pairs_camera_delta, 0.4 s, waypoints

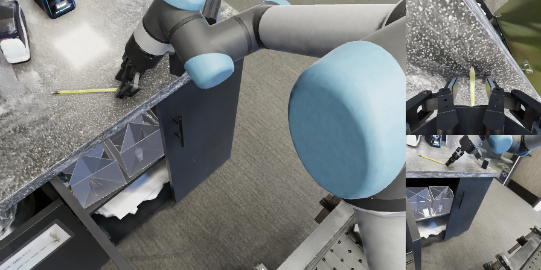R -184 -115 868, -53 46 71, 6 86 -51, 42. Camera 714, 0 -50 -86

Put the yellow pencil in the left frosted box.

position x=-1 y=+1 z=+0 rotation rx=+0.0 ry=-0.3 rz=-0.4 grip=-40
